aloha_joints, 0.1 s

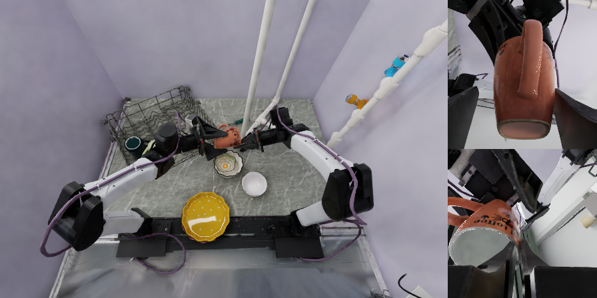R joints 16 86 62 -31 -74 88, 239 -56 281, -11 97 -21, -76 -22 -61, 6. L joints -32 74 42 28 38 -96, 245 -7 295, 33 -94 -5, 16 0 99, 82. Camera -123 6 855, 52 -2 -86, -1 -100 2
[-0.564, 1.294, 0.736, 0.484, 0.668, -1.676, 0.93, 0.276, 1.508, 1.089, -0.543, -1.298, 1.535, 0.06]

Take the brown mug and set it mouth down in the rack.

[-0.568, 1.295, 0.763, 0.481, 0.655, -1.669, 0.91, 0.274, 1.508, 1.081, -0.538, -1.316, 1.536, 0.00]
